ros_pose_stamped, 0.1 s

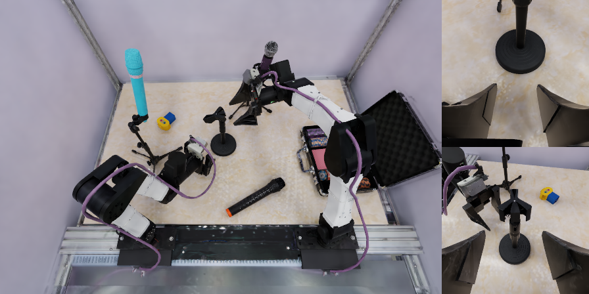R 387 -5 224, -16 97 -18, 99 16 -1, 85. L 304 107 52, 77 -55 -33, -58 -81 0, 65. Camera -109 18 862, 49 3 -87, 0 -100 -4
right_pose: {position: {x: 0.3870, y: -0.0054, z: 0.2239}, orientation: {x: -0.499, y: -0.583, z: -0.412, w: 0.490}}
right_gripper: {position: 0.0847}
left_pose: {position: {x: 0.3036, y: 0.1073, z: 0.0522}, orientation: {x: 0.778, y: -0.249, z: 0.550, w: 0.176}}
left_gripper: {position: 0.0650}

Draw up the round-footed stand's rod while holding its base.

right_pose: {position: {x: 0.3869, y: -0.0054, z: 0.2241}, orientation: {x: -0.499, y: -0.583, z: -0.412, w: 0.491}}
right_gripper: {position: 0.0848}
left_pose: {position: {x: 0.3221, y: 0.0887, z: 0.0776}, orientation: {x: 0.738, y: -0.238, z: 0.603, w: 0.189}}
left_gripper: {position: 0.0637}
